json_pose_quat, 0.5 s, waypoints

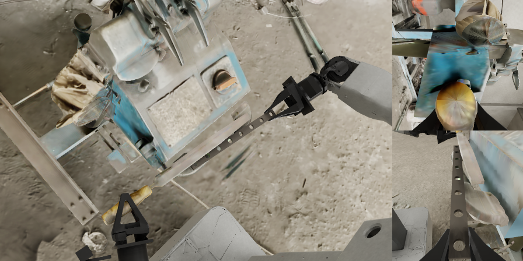R 339 -292 774, 13 94 -31, 99 -13 0, 19. L 409 124 784, 85 -53 0, 1 2 100, 25. Camera 402 275 1535, 3 -44 -90, -65 -69 32
{"right": {"position": [0.339, -0.292, 0.774], "rotation": [0.388, -0.609, -0.531, -0.443], "gripper": 0.019}, "left": {"position": [0.409, 0.124, 0.784], "rotation": [0.622, 0.613, 0.351, 0.337], "gripper": 0.025}}

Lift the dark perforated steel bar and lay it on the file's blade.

{"right": {"position": [0.301, -0.298, 0.775], "rotation": [0.398, -0.599, -0.543, -0.434], "gripper": 0.000}, "left": {"position": [0.403, 0.096, 0.777], "rotation": [0.621, 0.619, 0.345, 0.336], "gripper": 0.000}}
